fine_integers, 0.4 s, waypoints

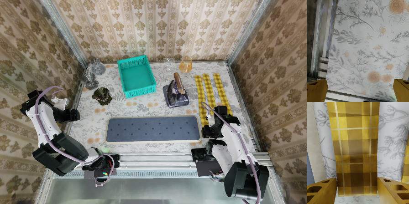R 106 -323 22, 8 0 -100, -4 -100 -1, 44. L 202 444 158, 19 2 -98, 18 -98 1, 70. Camera -124 1 852, 50 -1 -87, -7 -100 -3
10575,-32281,2176,-31328,589,-1204,4407,20221,44403,15782,-31095,-2781,-2951,6994

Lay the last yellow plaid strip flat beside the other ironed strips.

10354,-32312,2187,-31350,630,-1093,4307,20220,44385,15781,-31100,-2778,-2954,7116
